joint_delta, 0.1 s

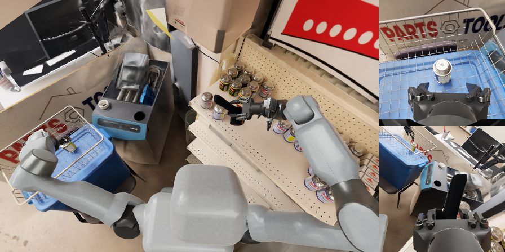R joints -59 -54 32 102 92 8 -56, 466 -160 221, 38 65 -65, 90 -11 42, 53. L joints 91 35 6 -69 -150 26 6, 387 796 -131, 33 32 -89, 65 -76 -3, 89. Camera -13 -2 945, 47 2 -89, 5 -100 0

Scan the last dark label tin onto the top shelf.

R500500500500500500500459 L508494494513494505497501
